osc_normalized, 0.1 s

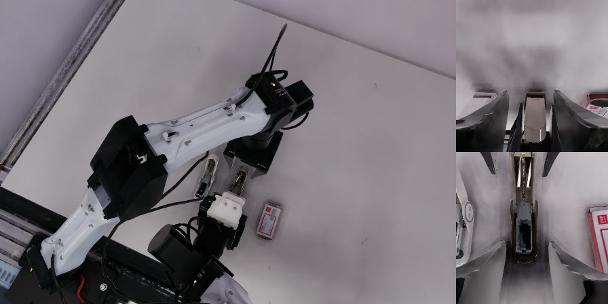R 250 49 19, 91 -3 -41, -2 -100 4, 45. L 346 56 37, -6 4 -100, -2 -100 -4, 44. Camera 143 11 759, 29 12 -95, 40 -92 1

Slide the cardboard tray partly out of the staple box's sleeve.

[-0.002, 0.000, 0.003, 0.003, 0.001, 0.001, 0.02, 0.002, 0.000, -0.002, 0.000, 0.000, 0.000, 0.05]
